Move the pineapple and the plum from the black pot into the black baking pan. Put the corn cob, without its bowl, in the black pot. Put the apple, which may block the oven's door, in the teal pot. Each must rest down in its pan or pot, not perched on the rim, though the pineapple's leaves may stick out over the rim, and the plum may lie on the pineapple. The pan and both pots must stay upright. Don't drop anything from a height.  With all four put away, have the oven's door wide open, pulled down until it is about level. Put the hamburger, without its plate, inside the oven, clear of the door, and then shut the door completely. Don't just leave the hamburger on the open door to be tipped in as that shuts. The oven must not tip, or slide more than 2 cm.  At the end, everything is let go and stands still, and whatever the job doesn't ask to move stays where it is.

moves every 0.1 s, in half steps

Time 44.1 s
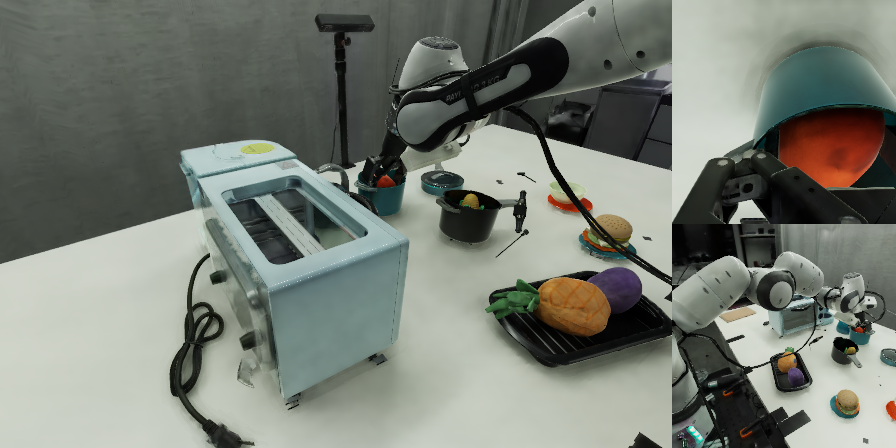C531 R526598453481593531416500446072e608509341

R506508494
R506508494
R506508494
R506508494
R506508494
R506508494
R506508494
R506508494
R506508494
R506508494
R506508494
R506508494
R506508494
R506508494
R506508494
R506508494
R506508494
R506492494
R506476494
R504436492
R504394492496500502500
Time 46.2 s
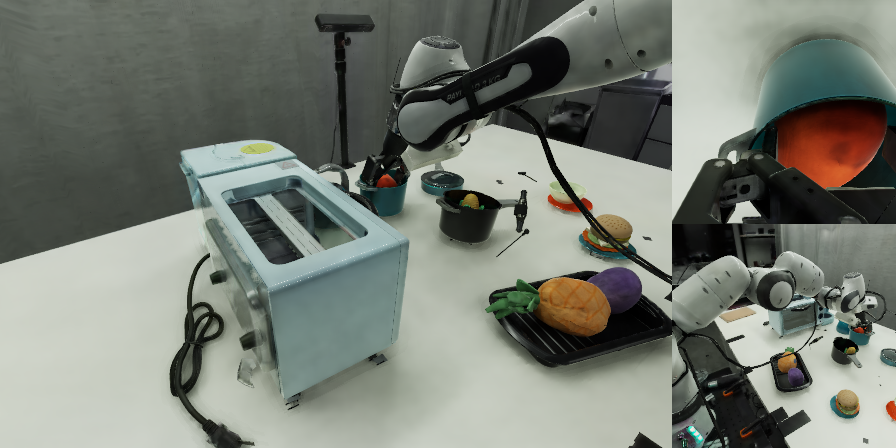C531 R527597453481593531415500447075e609507341

R503348474483498515500
R502314454473496527500
R507318410460490542500
R513334374453488550500
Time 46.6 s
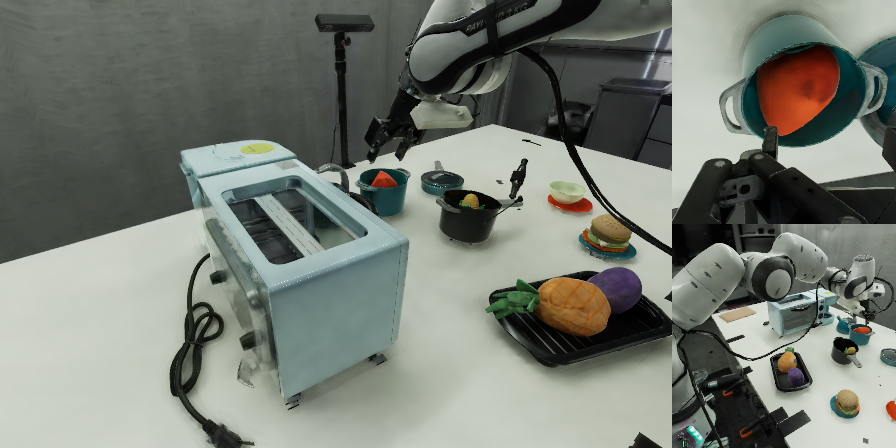C531 R526577450466592520416480449075e615496341

R518376343451484556470
R519410321449484557470
R522440311451484557472
R524456311451484557482
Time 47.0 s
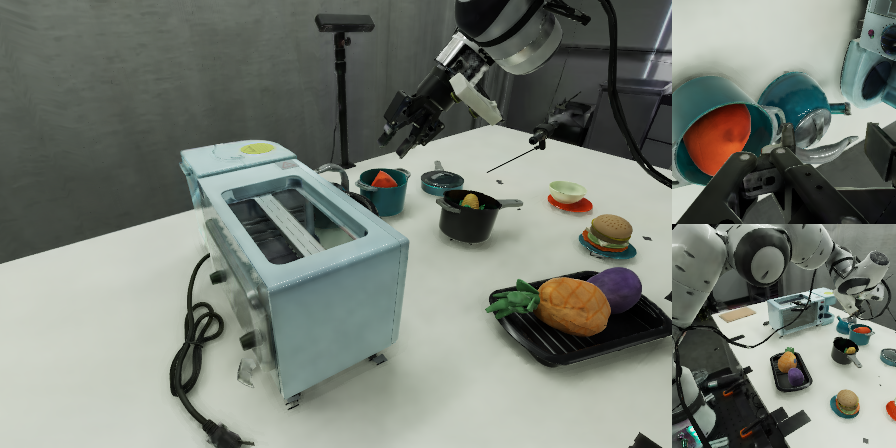C531 R526566429437577494432441456048e631481339

R522464313453486558492
R520466317455486558500
R514468318457488556500
R507468320459488556500
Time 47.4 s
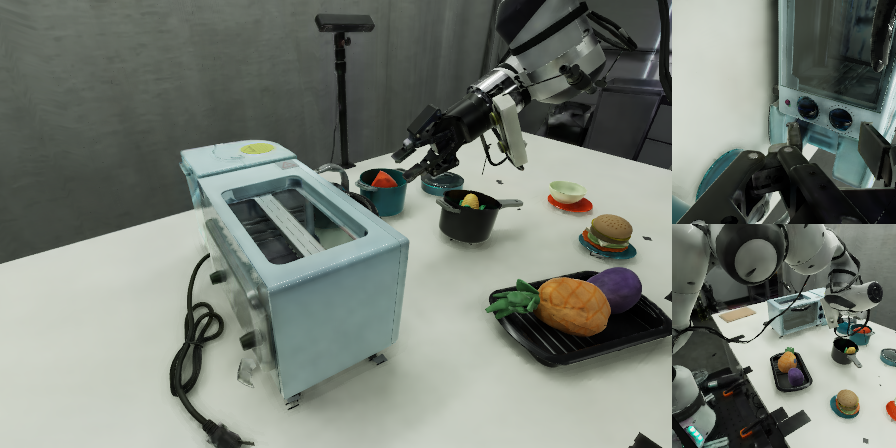C531 R528565406419553475453416471044e644475338

R496470342470490546500
R487470365476492539500
R477468407487494527500
R469466440493496520500
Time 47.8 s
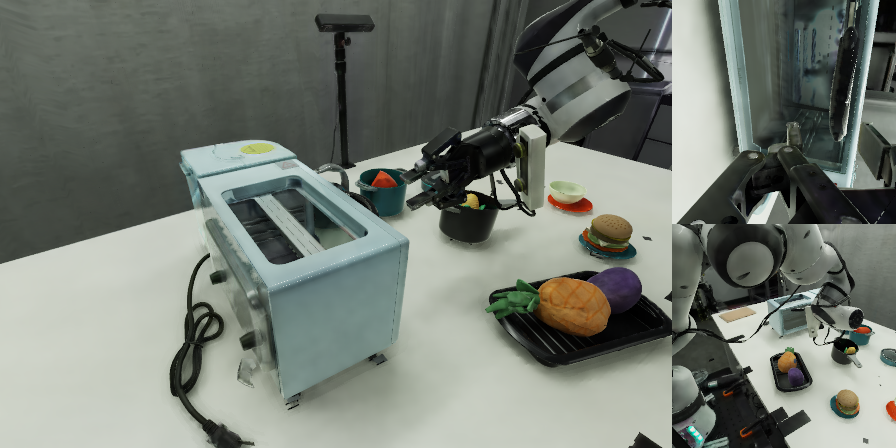C531 R526566383412530464473405486044e650474338

R475464473499498514500
R482464493501498510500
R492466506504500508500
R493468510504500508500
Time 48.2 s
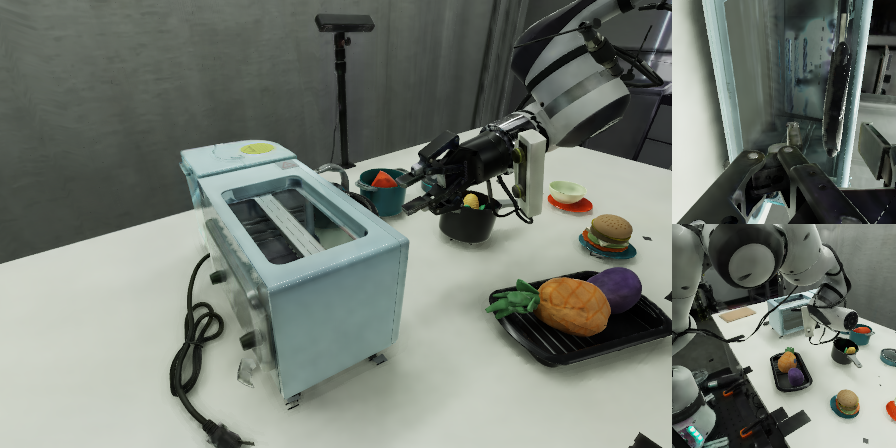C531 R524566379411528463475404488044e650474339

R493468510504500508500
R493468510504500506500
R496470508504500506500
R498476508
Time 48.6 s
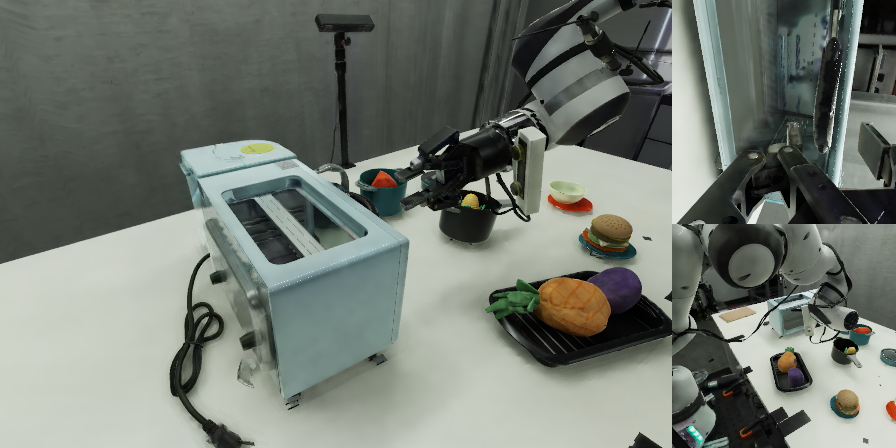C531 R524563380410526464478403487044e650474338

R500484504
R502492502
hold
hold
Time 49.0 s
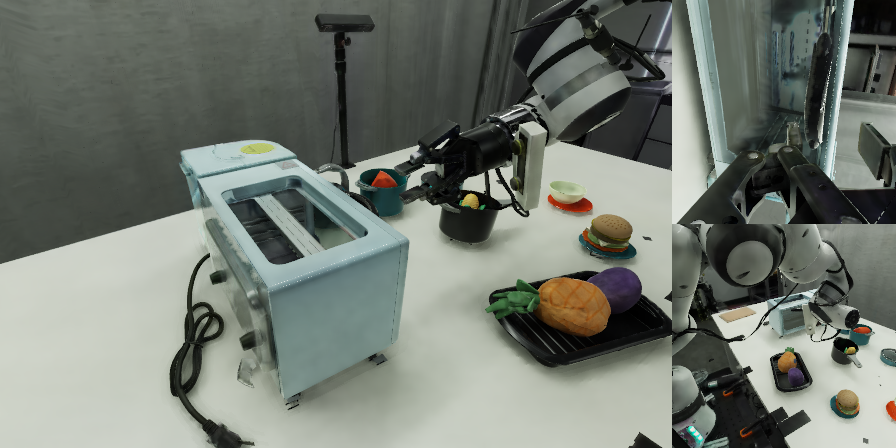C531 R524561381410525464479403486044e650474338

R502502498
R502504496
R502504496
R502504496
R502504496
R502504496
R500504498
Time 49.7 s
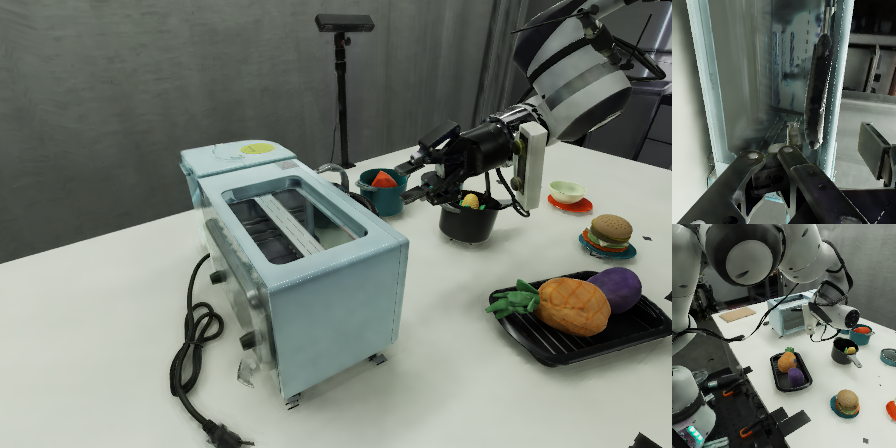C531 R524561381410525464478403486044e650474338

hold
hold
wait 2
R484504491
R471506484500502500500
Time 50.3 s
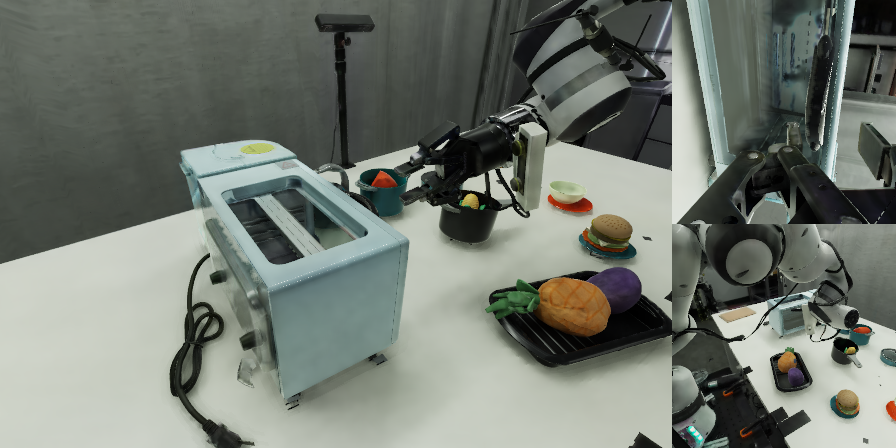C531 R523561380410525464478403486044e650473338

R449514477500504498500
R433522474500506498500
R431526476502506498500
R433528482
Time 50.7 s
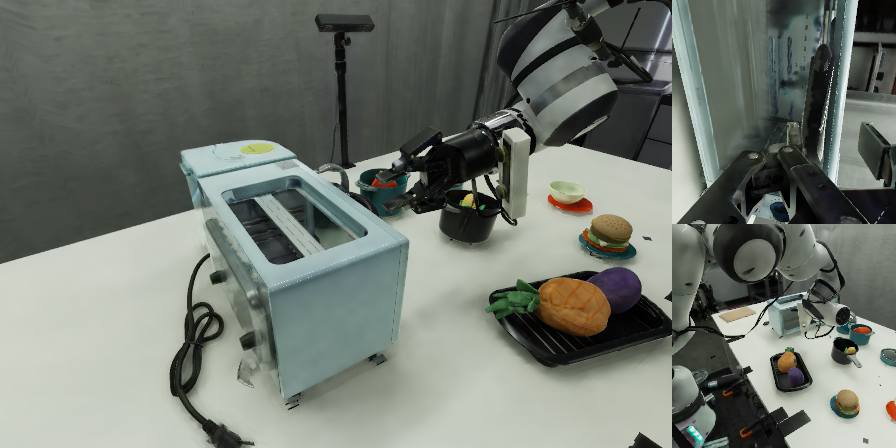C531 R516562376410526465477403487044e646473337

R444526491
R454524502
R467518514
R477514521
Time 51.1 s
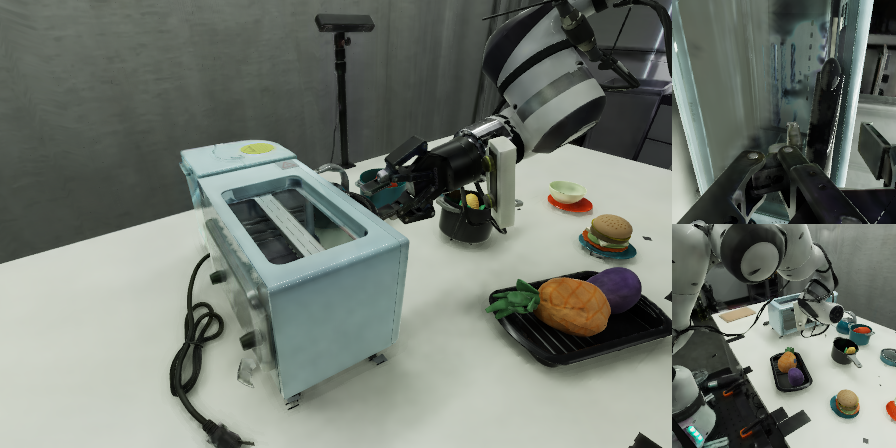C531 R510564371411527464476404487044e642474337

R481512523
R483510523
R485510521502504504460
R485510519502504504460
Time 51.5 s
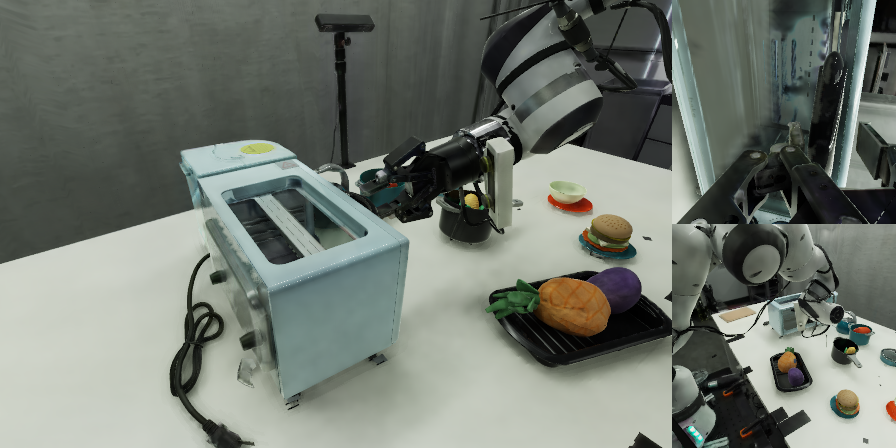C531 R510565373410527465476404486037e642475338

R485508515500502504460
R487506509500502502468
R490500505500500502478
R490498505502500502478
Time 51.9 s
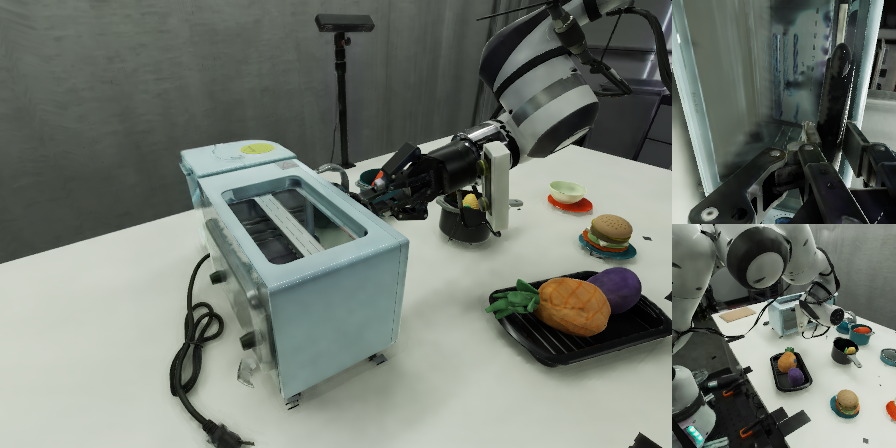C531 R509566374410526466477403488022e643477340

R490498505502500502478
R490498505
R490498505
R490498505
R490498505
R496500508
R503502512
R515508521
R529512528
R544520536
R556528545
R564534547
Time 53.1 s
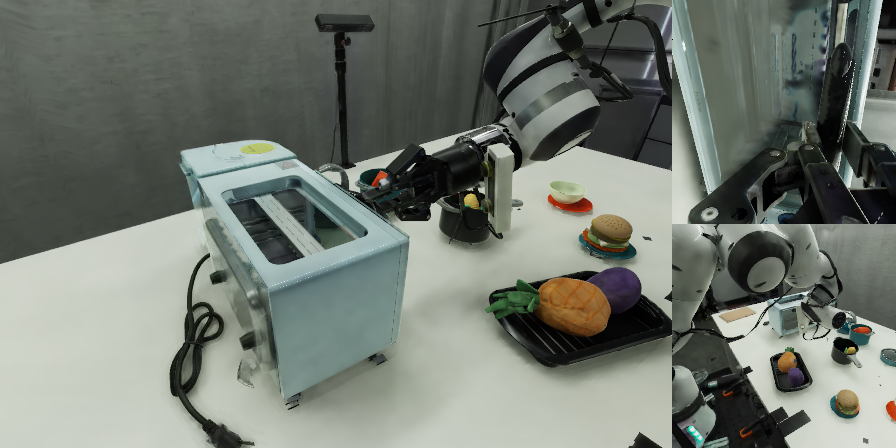C531 R511566375409523465479403489022e644478341

R565540550506500496490
R556538543506500494490
R544536534506500494490
R533528526506500494490
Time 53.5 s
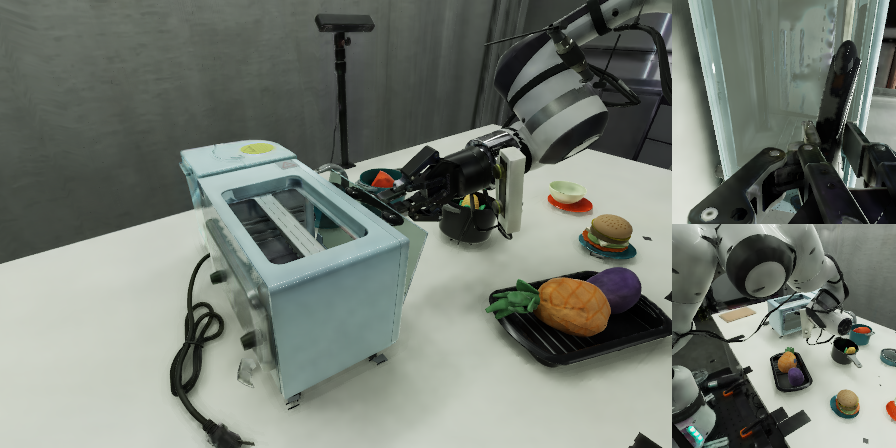C531 R517569379409522465480403490022e647479342

R523522521508500494490
R519512517508500494529
R515502517508500494529
R513496515508500494540
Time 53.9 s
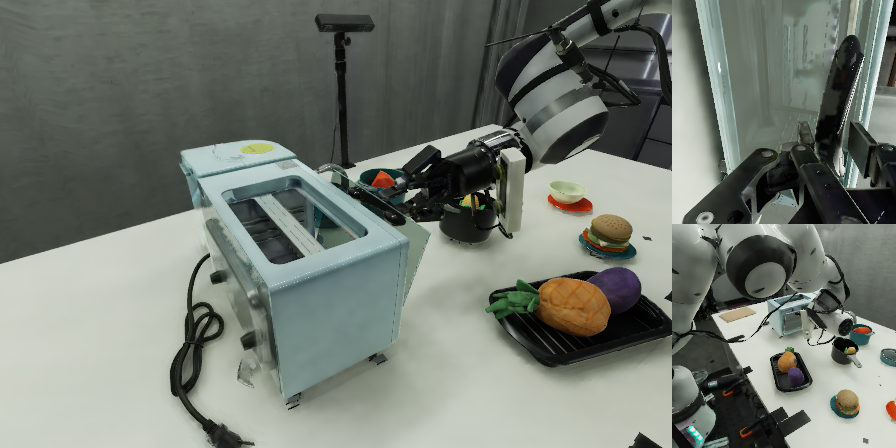C531 R518570380409523466480403489030e647480342

R508484504504498494540
R506482494504496494540
R505480488504496492535
R511498491505496488526
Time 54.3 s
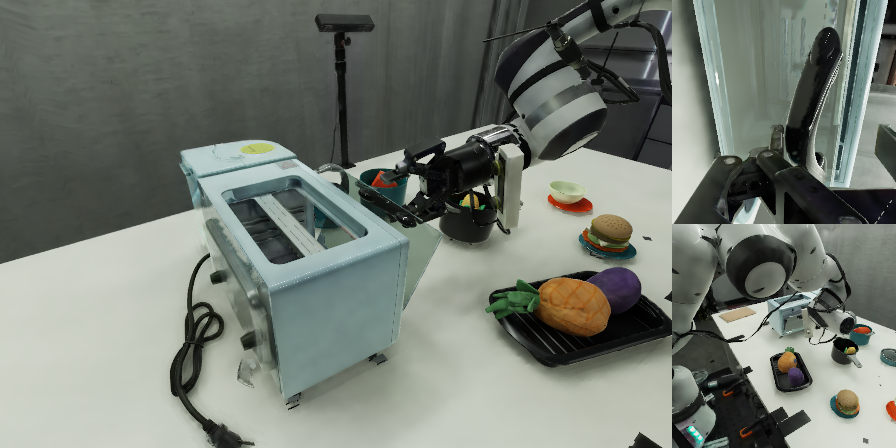C531 R517568382408523467480403488071e647480342

R518518493507496482517
R530544500511496477508
R540564504511496473500
R546578508514496469500
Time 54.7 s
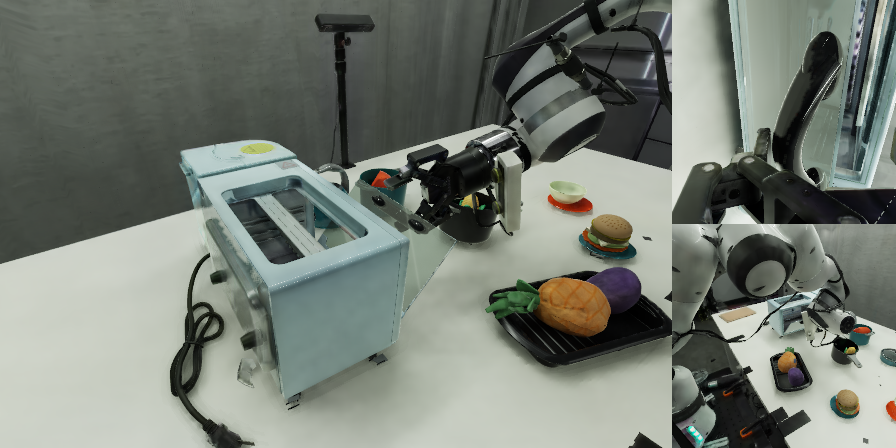C531 R519573383410530468474405483083e646480342

R546586508514498467500
R542590506516498465500
R536590504516498463500
R528582499516498463500
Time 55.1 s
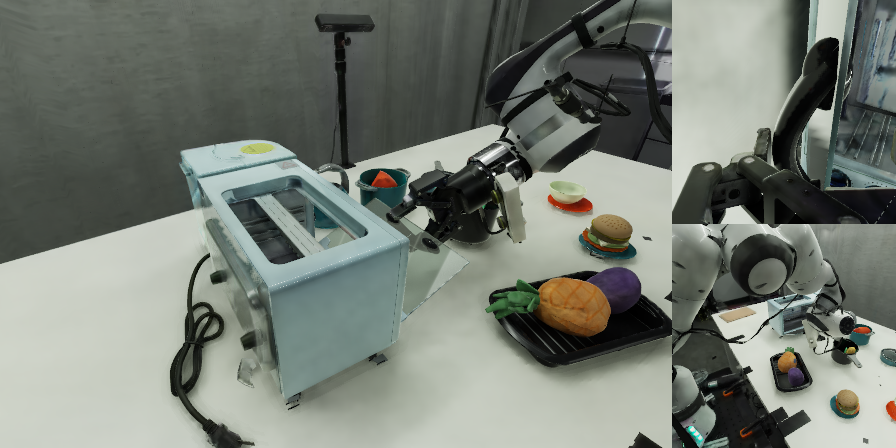C531 R525589386417548473458413474083e641481342

R524574497514498465500
R518554497512498471500
R518540497509498474500
R522522501505498482500
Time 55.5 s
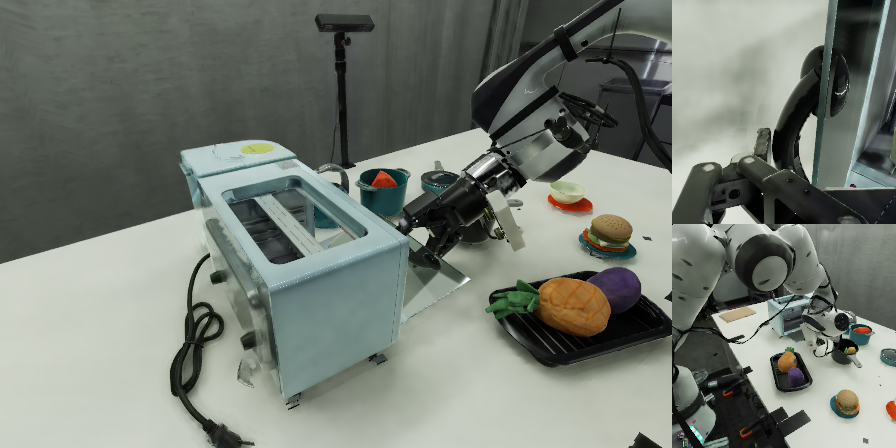C531 R526599386424560476448421468083e636481341

R528508507503500488500
R541496516500500492500
R551492523498500494500
R551488521
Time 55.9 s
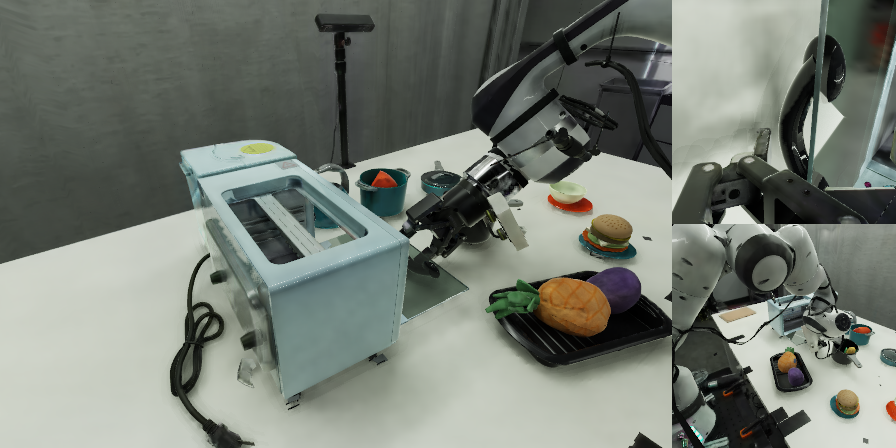C531 R529601389425563478445423467083e636481341

R551484515
R540484504496496496500
R530482496496496496500
R523482489496496496500
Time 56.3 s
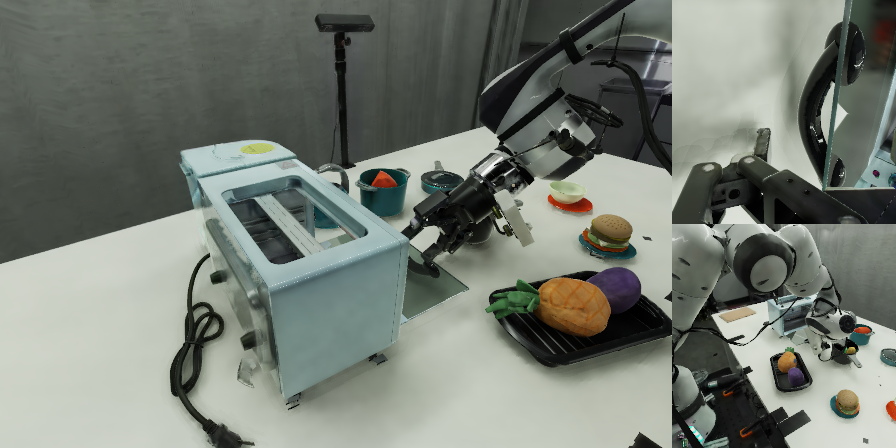C531 R532601391425563479445423467083e638481342

R519482485496496496500
R519482485496496496500
R519484485496496496500
R519486487496496496500
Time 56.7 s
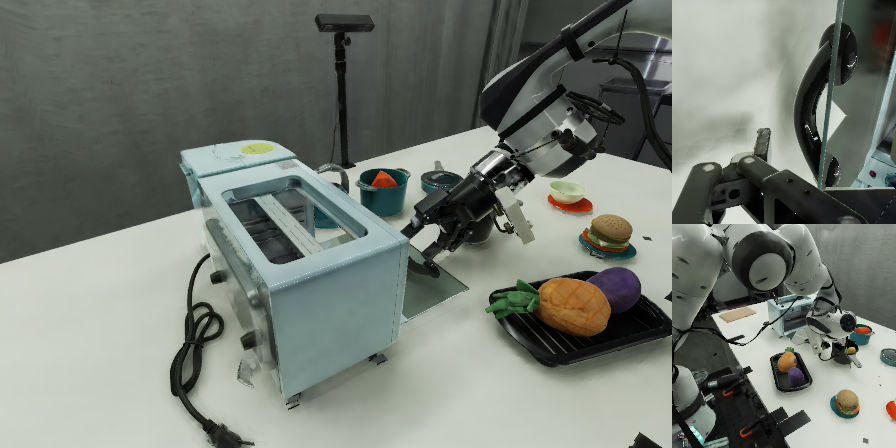C531 R533600391426563477445423467083e638481341

R517490487
R513496489
R506500492
R502502496
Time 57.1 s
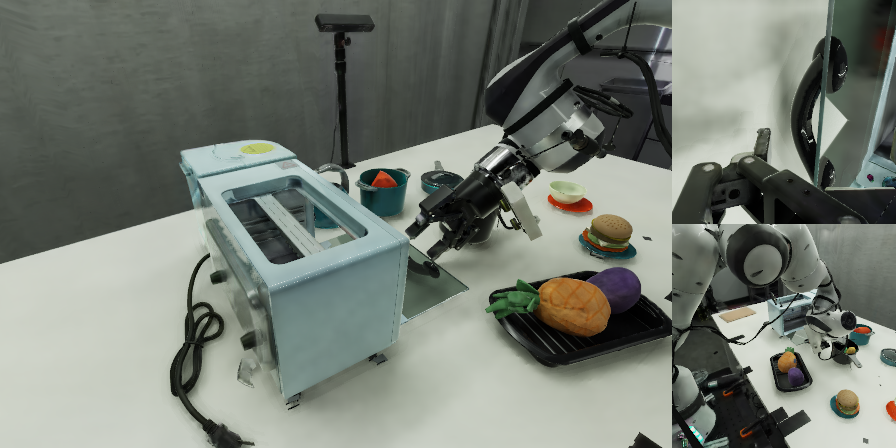C531 R535599390427564476444424467083e638478340

hold
R498504502
R498502504
R498502504
R498502504
R498502504
R498502504
R496502504
R496502504
R502484506498502500500
R508466508494504500500
R525422513486510497500
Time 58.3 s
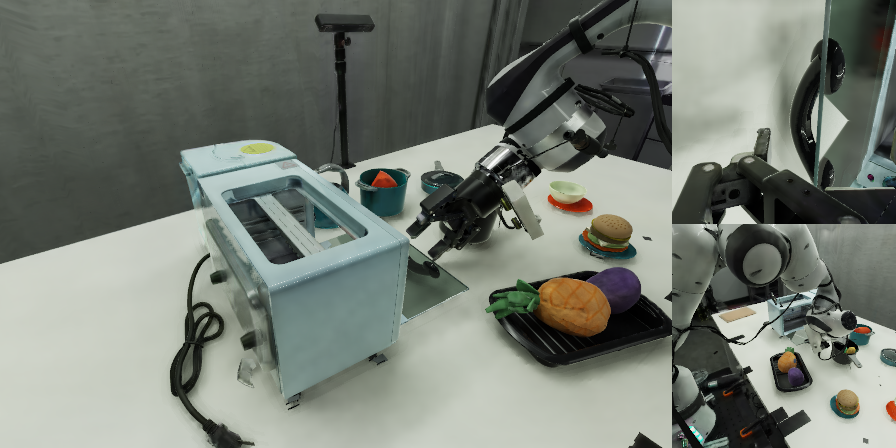C531 R535598390427564476444424468083e638478340

R541384516480514493500
R569350522473522489500
R589332519467526482500
R615338514459530478500
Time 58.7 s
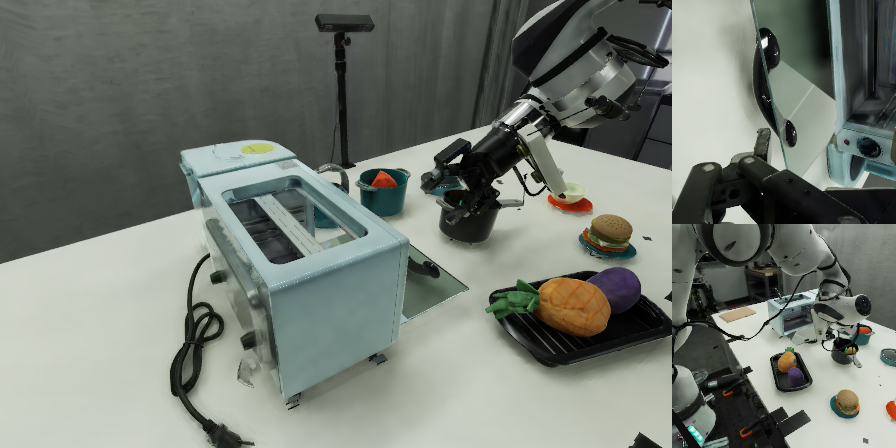C531 R543577395427562473439422487083e643468331

R634352509453534476500
R654382510449536475500
R664408513447538475500
R673444517443540475500
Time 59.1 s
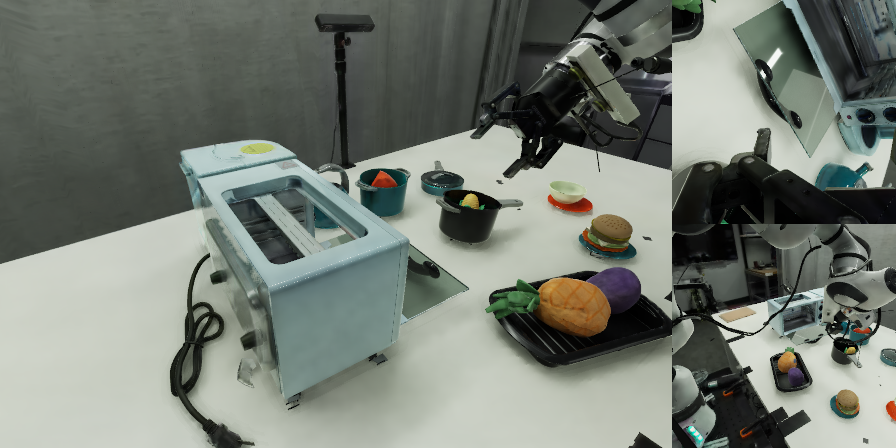C531 R563560399429564470431429514083e648459321

R675472521441542477500
R671502525441542477500
R667520531441542479500
R658540534441540479500
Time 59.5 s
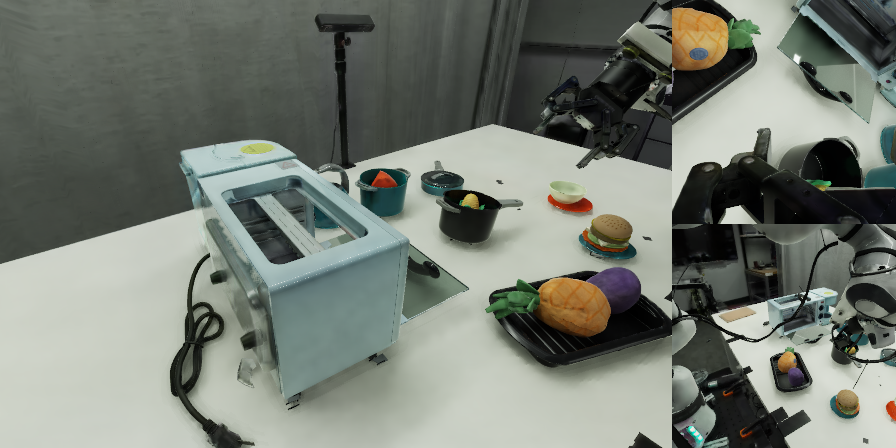C531 R592557402430563466429448548083e654458319

R652556540443540481500
R646576544445538481500
R642588546447536483500
R636596545451532485500
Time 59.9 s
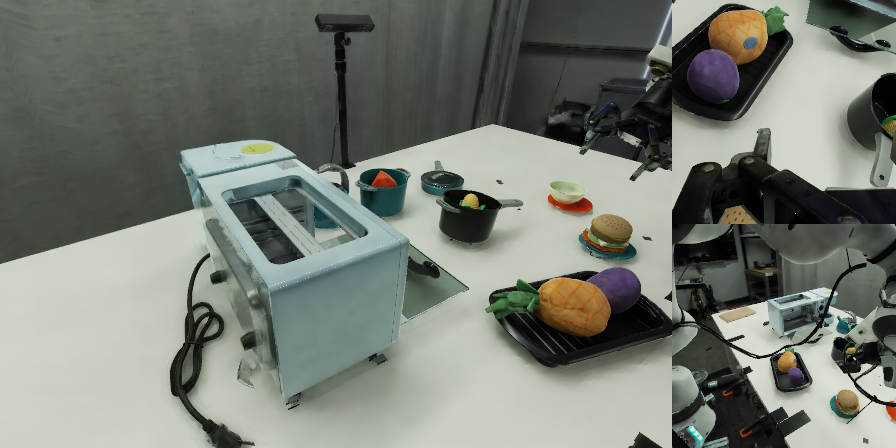C531 R621568406430561463439477576083e662465328

R634602547455530488500
R614598544462524490500
R598592541468518492500
R558574533478512495500
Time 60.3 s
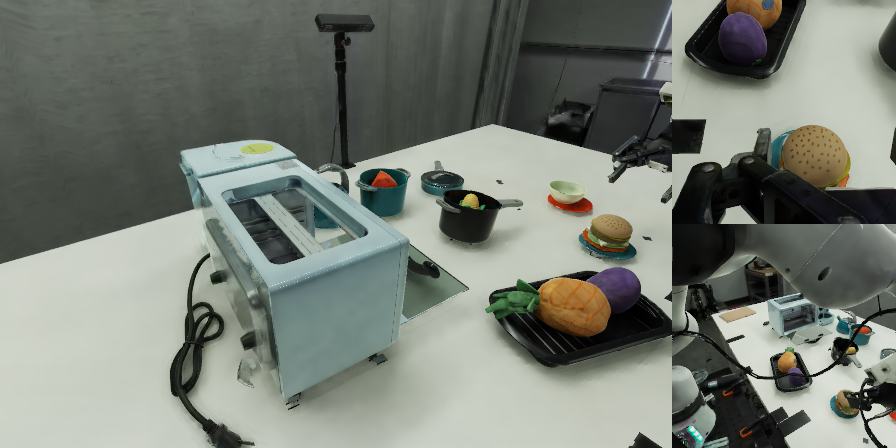C531 R641582409429558461449496586083e669475337

R527560525486506497500
R503536520492502500500
R493516518
R491504518
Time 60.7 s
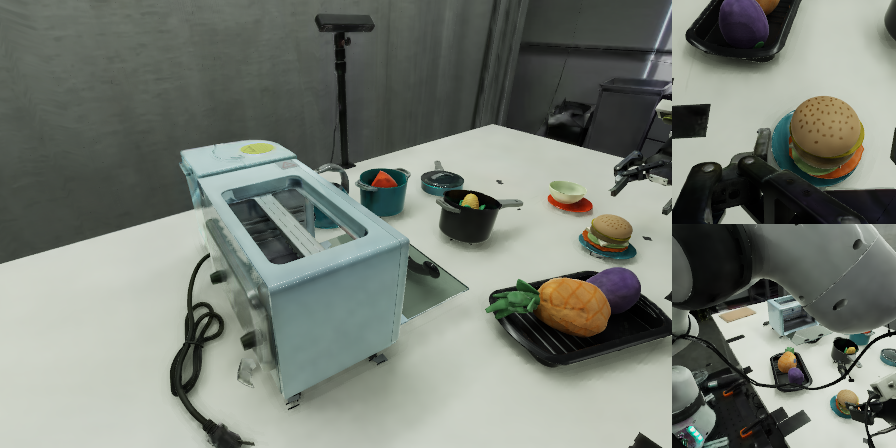C531 R644588410428557460451500587083e671480341

R491500516
R491502516
R489504513
R489506509
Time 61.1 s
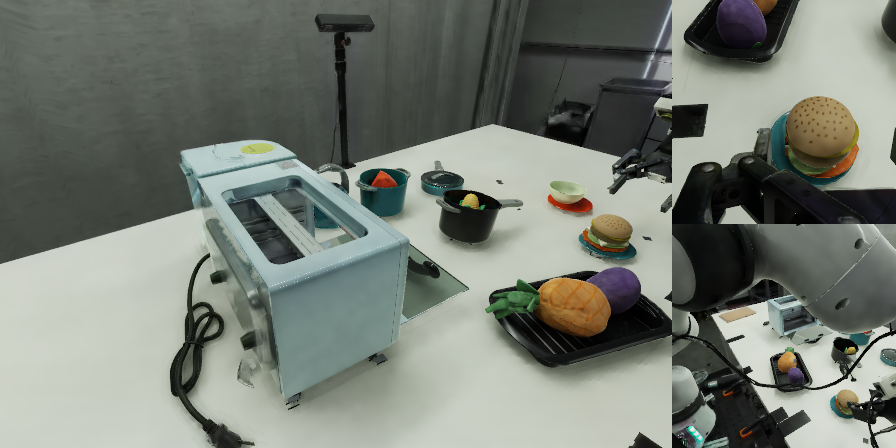C531 R643588411429557460451500587083e671481341

R492506508
R496504504
hold
hold
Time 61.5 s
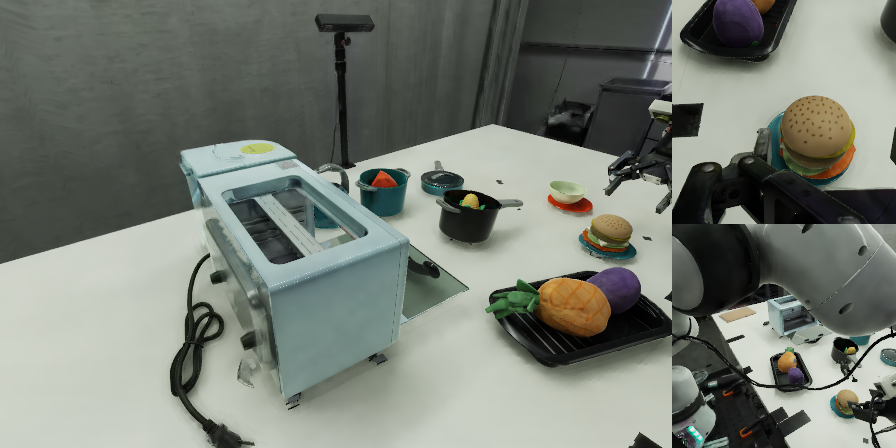C531 R642589412429557459451501587083e671482342

R502496500
R502496500
R502496500
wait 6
R490512493
R481526489
R469546482
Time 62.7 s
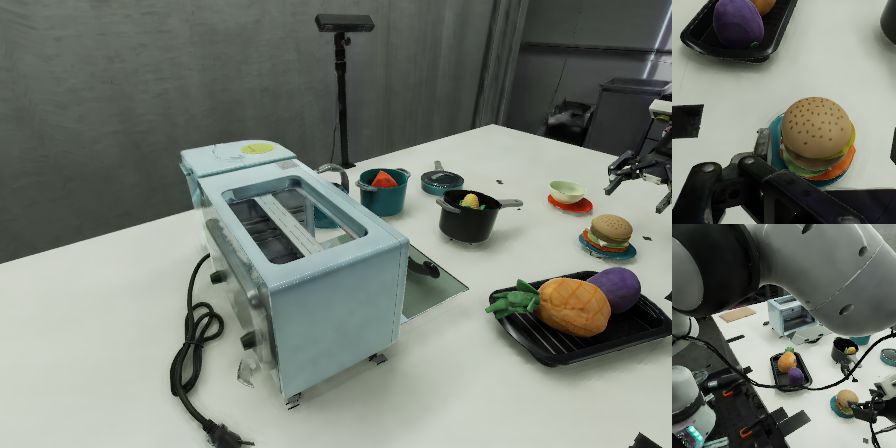C531 R642589411428556459450501587083e671483343

R461564478
R459574478
R459574480
R465562484506502500500
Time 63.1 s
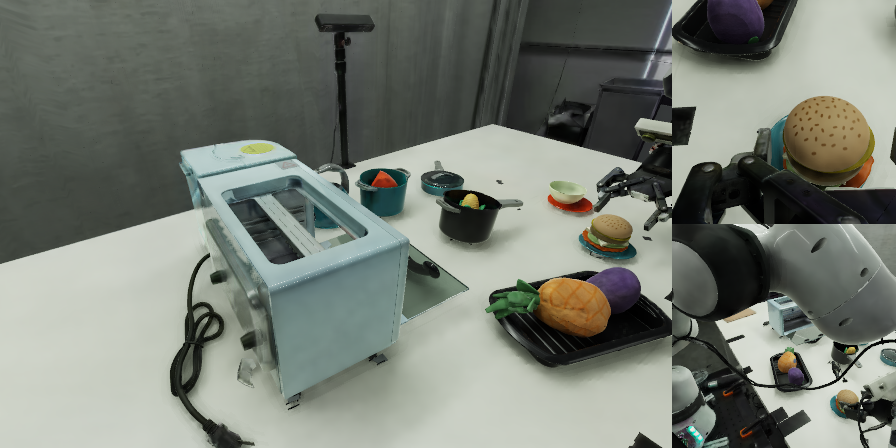C531 R637596408429556457450503587083e670484344

R473550489506502500500
R484534495506502500500
R490522499508502500500
R494516504508504500500
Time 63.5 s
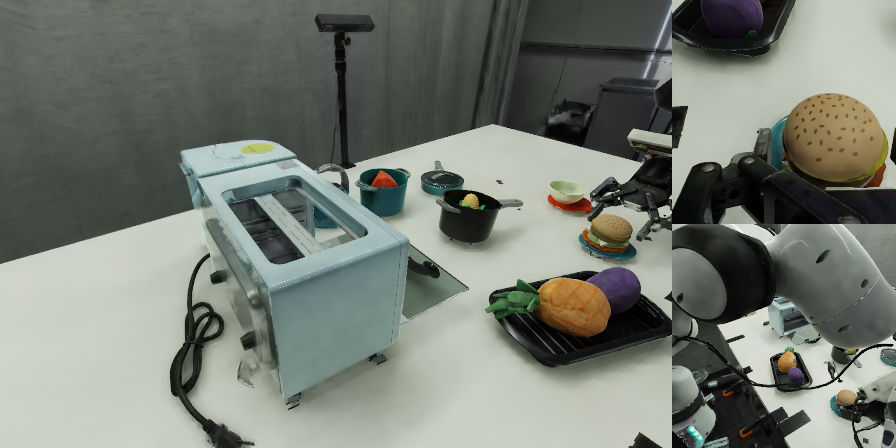C531 R634601406429555457450503587083e669485345

R496514504508504500500
R496512502506502498460
R496512500506502498460
R496510498506502500460
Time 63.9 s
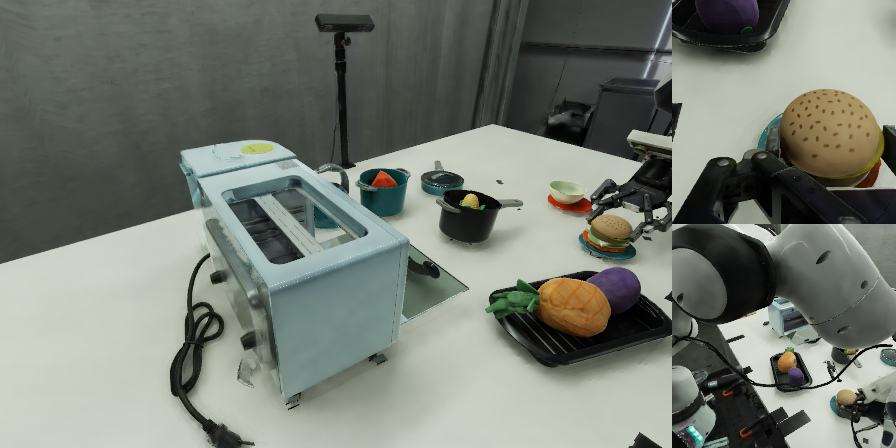C531 R634602407428556458451502587071e669485345

R498506498504500500460
R500508496502500498460
R500508496502500496460
R500508496502500496460
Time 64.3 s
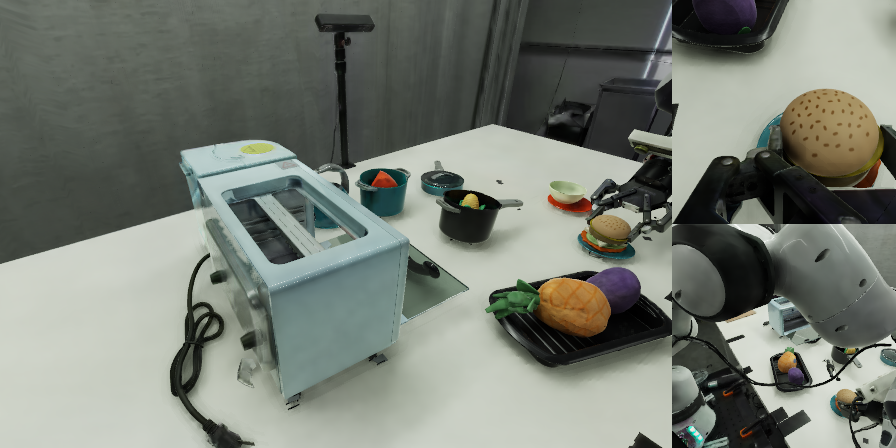C531 R634602407428556460451500587068e669485344

R500506496
R502506498
R502506498
R502506498
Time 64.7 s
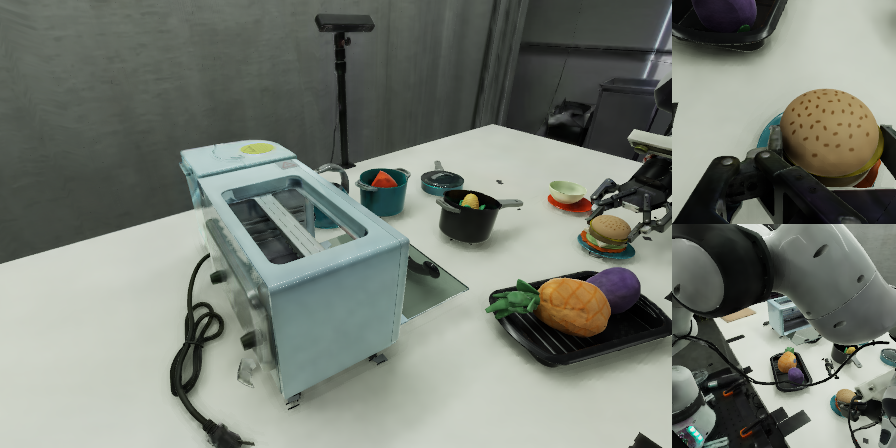C531 R634602407428557460451500587068e668484344

R504492498
R506480500
R514450505
R522420509
R508390508
R490368503
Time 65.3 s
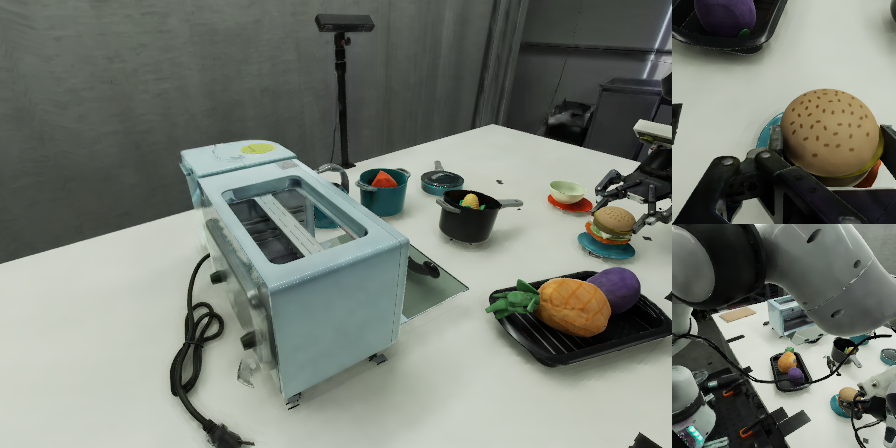C531 R635596409429559462451498587068e667480342

R438372491494498504490
R393386476492498504490
R352414462492498504490
R330434453490498501490
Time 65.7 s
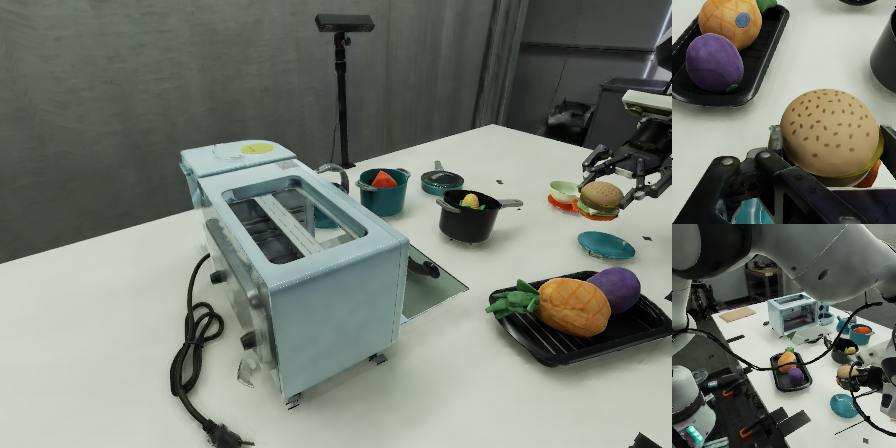C531 R624584408429558461450497587068e663474337

R326454453492500500490
R330462455494502500490
R334468457
R338470459
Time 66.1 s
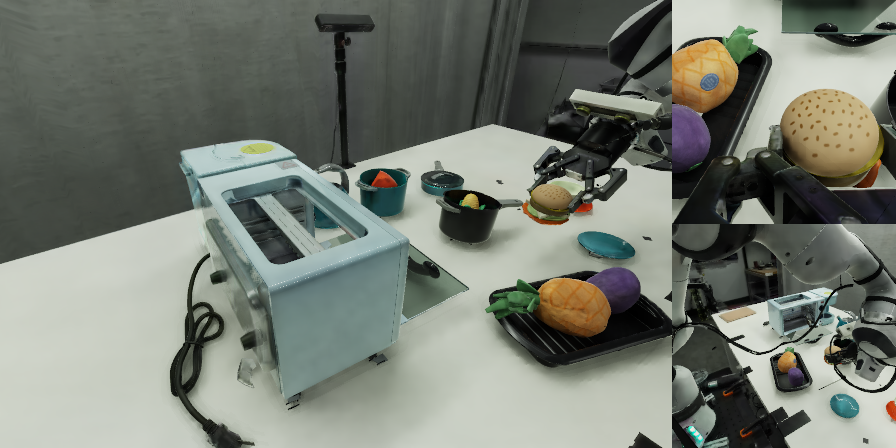C531 R592581400429558459449499586068e652469333

R340472462494502502490
R340474464
R338476465
R335480467
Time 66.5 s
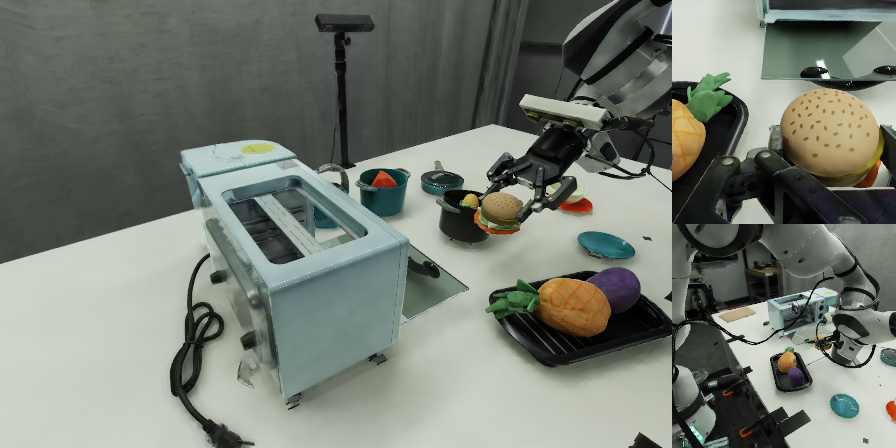C531 R567582393430558459449499586068e644468332

R333484469
R329488471494502504490
R329494471494500504490
R329500477494500506490
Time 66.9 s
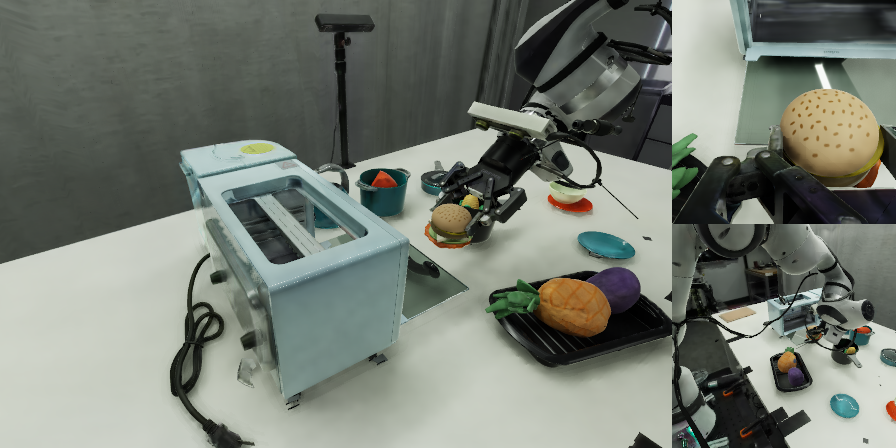C531 R543583385431559459448499586068e636469331

R345500486492502506490
R360498493492502506490
R394492500492502508490
R417486508492504508490
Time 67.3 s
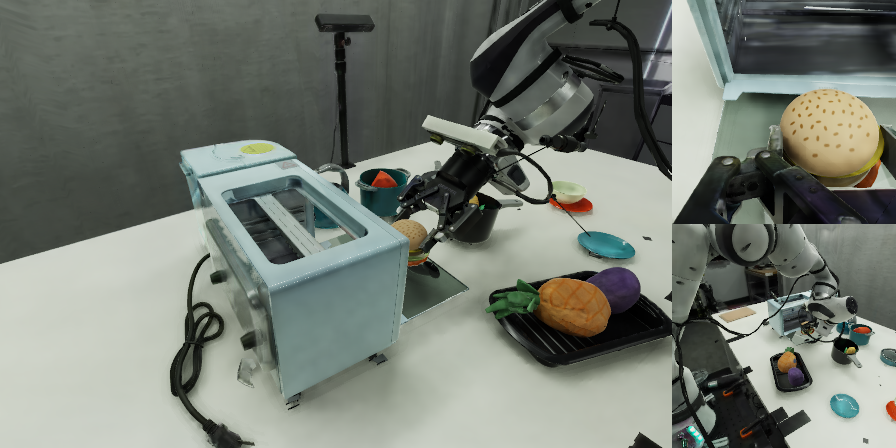C531 R527586380431560458447499585068e628473332

R445480517492504508490
R463476522492504508490
R473472525492504508490
R475470523492504508490
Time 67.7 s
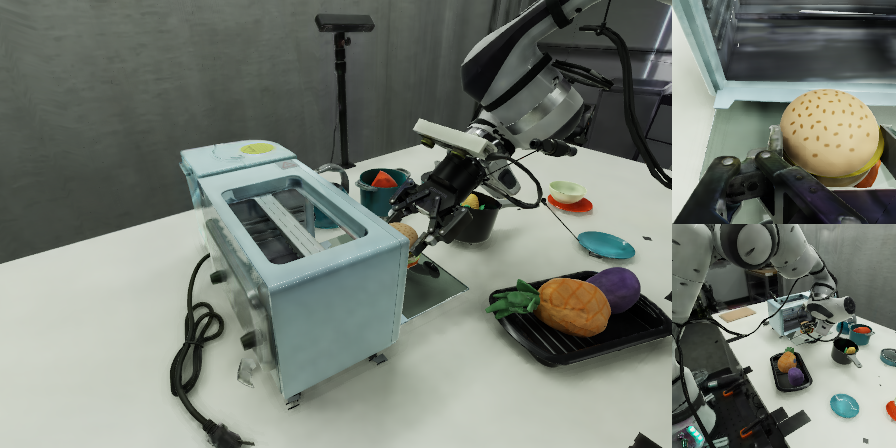C531 R523587379431559459448499585068e627475333

R477470523492502508490
R477472521492502506490
R479474517494502506490
R487480509494500506490
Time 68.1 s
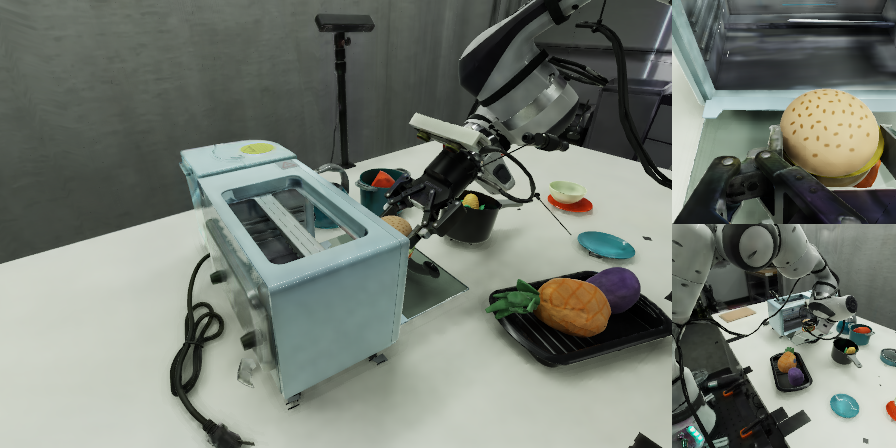C531 R520585382429557459450499586068e627476333

R494488504496498504490
R500494500
hold
R502502496
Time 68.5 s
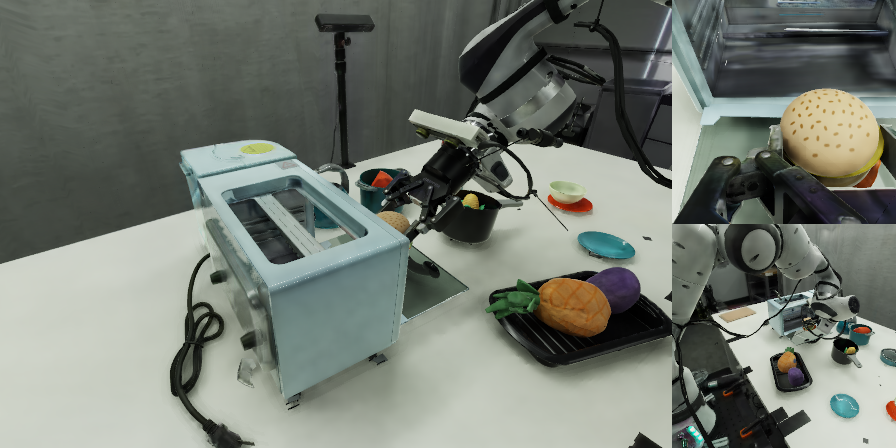C531 R520584382428555458449500586068e627477334

R502502494
R502500496
R502500496
R504502498
R504502498
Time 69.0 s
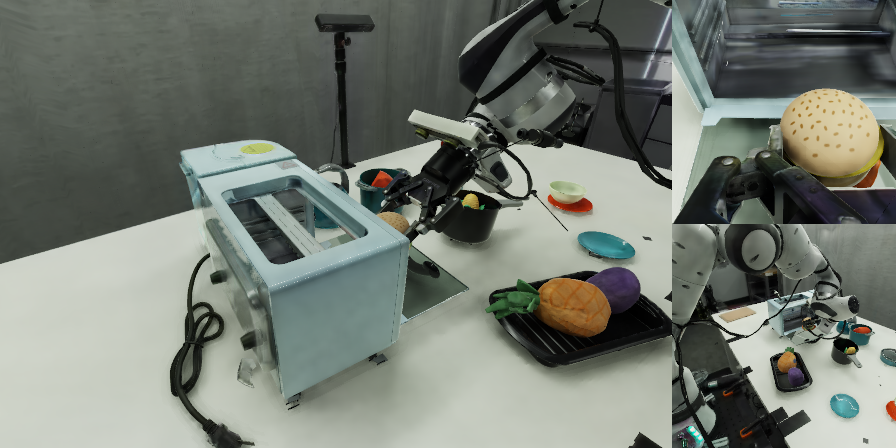C531 R520584382428555457449500586068e627477334

hold
hold
R490504491
R477506483
R450514469
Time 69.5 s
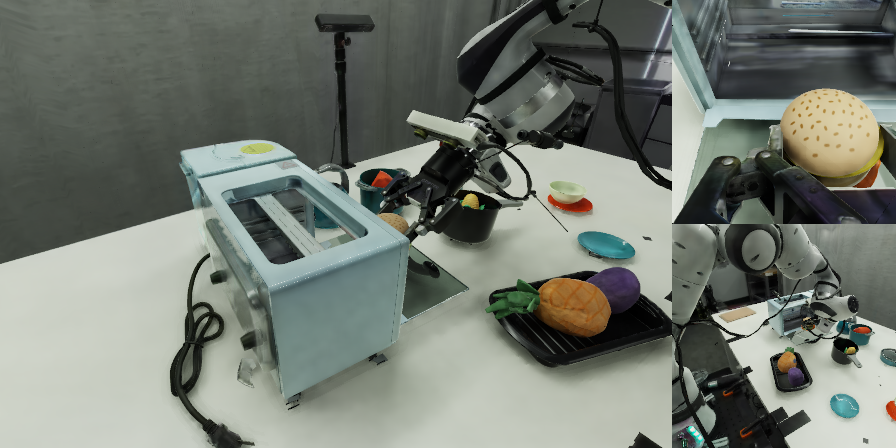C531 R518584380429555456448500585068e626477334

R428520458
R410526453
R400528453
R396526456500506502490
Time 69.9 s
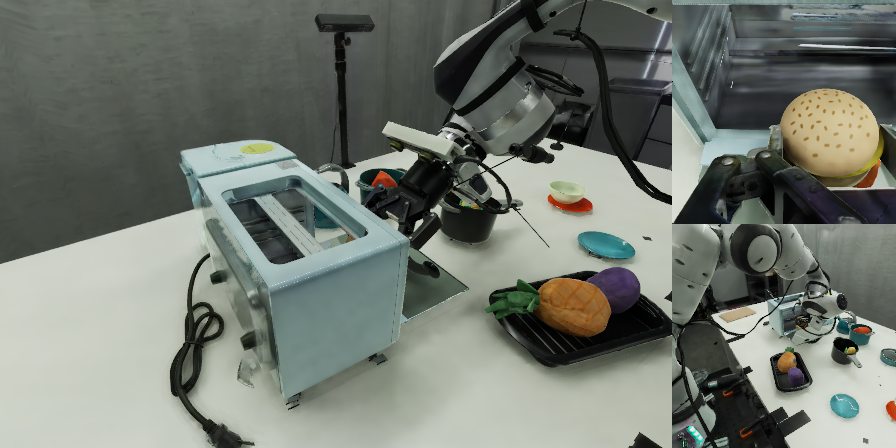C531 R509586372431556455446501584068e622478333

R398524463500506502490
R411520473500508502490
R425516484500508502490
R440514493500508502490
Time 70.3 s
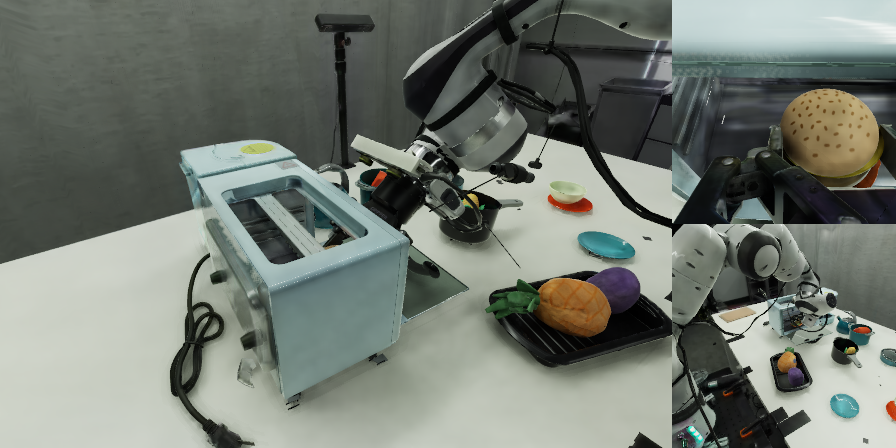C531 R497588365431557455446501584068e616481332

R454514500500508504490
R464518506500508504490
R472522509500508504490
R477520511500506502490
